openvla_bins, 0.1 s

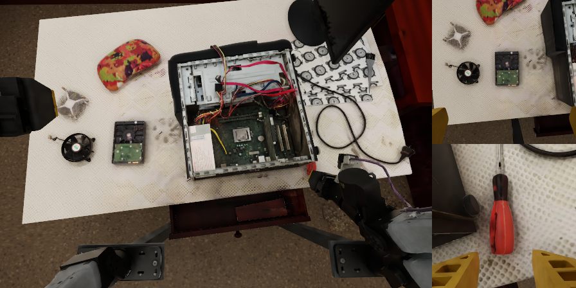R 316 94 646, -7 -35 94, 97 21 15, 37. L -284 -55 295, -2 -23 97, 100 -3 2, 93. Camera 706, 0 -24 -97

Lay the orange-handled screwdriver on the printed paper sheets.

126 128 132 128 128 128 105 128 128 128 128 128 128 255
